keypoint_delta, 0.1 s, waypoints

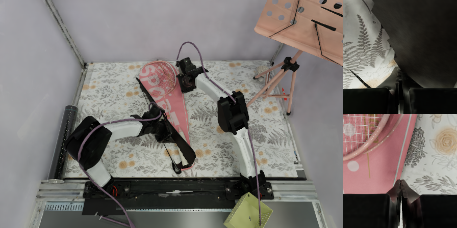R 45 910 680, -22 85 48, 94 5 34, 0. L -14 926 403, 55 81 17, 77 -58 25, 0. Camera 955, -2 86 51, 100 3 0

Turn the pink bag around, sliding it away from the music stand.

R466523503483489507481486514 L514504497491496531487501522
